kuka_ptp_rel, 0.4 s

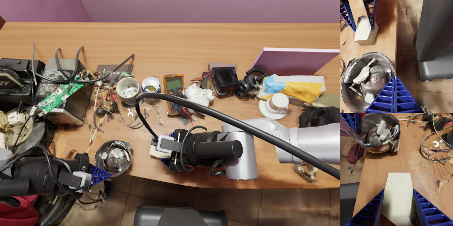R joints -53 -37 97 -93 -30 15 -75, 229 52 34, 7 70 -71, 99 -11 -1, 56. L joints -25 76 -87 -96 -8 -23 76, 144 215 52, 4 -71 -70, -98 11 -17, 4. Camera 133 4 703, 32 4 -95, 3 -100 -3

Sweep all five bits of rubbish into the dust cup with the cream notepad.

R: PTP_REL {A1 0.07, A2 -0.03, A3 -0.13, A4 0.09, A5 0.04, A6 -0.05, A7 0.02}
R: GRIP(45.0)
L: PTP_REL {A1 -0.20, A2 -0.52, A3 0.57, A4 0.02, A5 0.49, A6 0.85, A7 -0.42}
L: GRIP(0.0)
